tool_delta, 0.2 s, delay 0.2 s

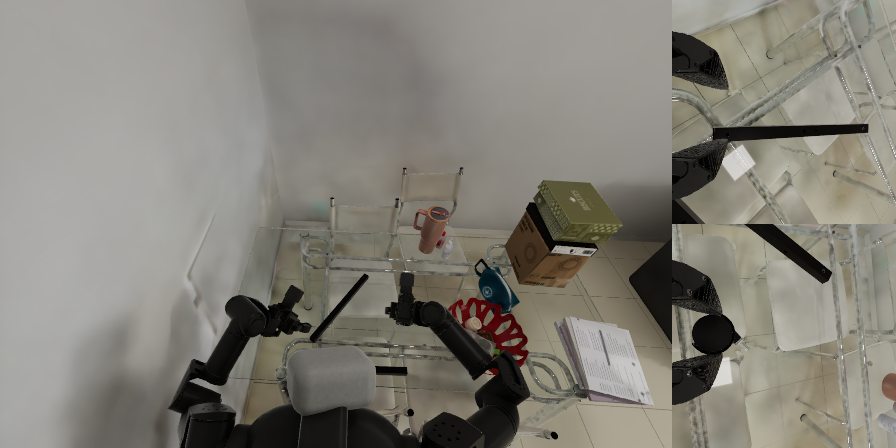R 252 1157 658, 8 88 47, 99 0 -17, 42. L -116 1168 627, 35 82 45, 80 -1 -60, 55. Camera 1303, 1 71 70, 100 -1 0

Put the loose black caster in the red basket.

R510561485500500501458 L500500500500500500501
